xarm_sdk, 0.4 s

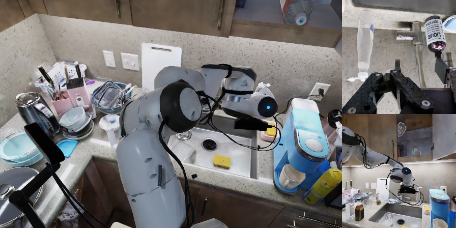R 744 -71 272, 74 19 -64, -24 97 2, 55. Camera -107 -10 977, 67 23 -70, 33 -95 0
arm.set_servo_cartesian([743.5, -71.2, 271.5, 178.1, 49.9, -167.8])
arm.set_gripper_position(538)

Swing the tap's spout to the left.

arm.set_servo_cartesian([803.9, -47.9, 258.2, 180.3, 47.1, -166.0])
arm.set_gripper_position(540)
